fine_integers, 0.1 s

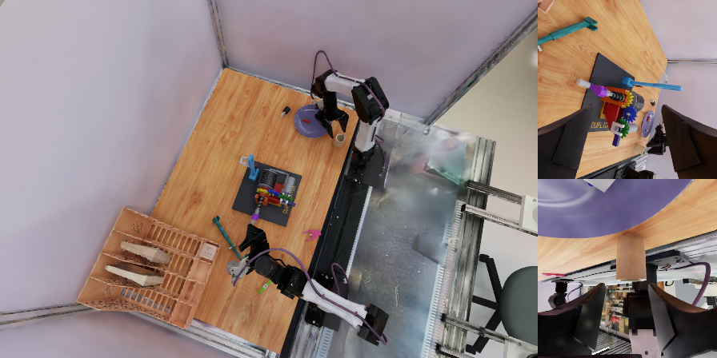R 142 -381 75, -35 35 -87, -69 -72 -2, 57. L 322 191 222, 82 -34 -47, 27 -50 82, 84. Camera 214 303 1349, 10 -28 -95, -94 -34 0
14183,-38052,7526,-26474,10620,6922,5724,32181,19083,22155,20247,8654,9275,8387

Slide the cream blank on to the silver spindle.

13690,-37842,7064,-26459,10717,6836,5730,32183,19078,22156,20235,8647,9282,8418
